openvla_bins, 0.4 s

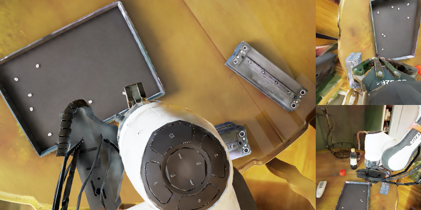R -31 25 603, -16 -7 99, -27 -96 -11, 5. Camera 681, 15 9 -98

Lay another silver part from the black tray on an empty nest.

196 156 131 128 128 128 0
